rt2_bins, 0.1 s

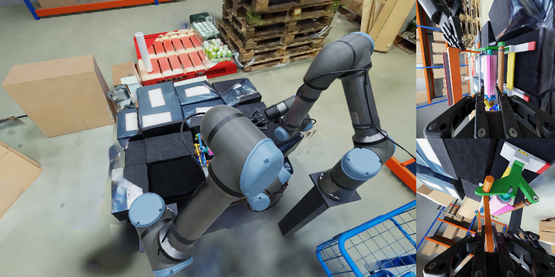R 415 -120 293, -1 89 -46, -92 -19 -34, 20. L 241 6 251, 89 -1 -46, -46 0 -89, 29. Camera -264 245 1146, 59 -12 -79, -22 -98 -1

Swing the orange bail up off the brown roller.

0 132 128 129 126 136 125 197 128 128 128 128 128 128 170
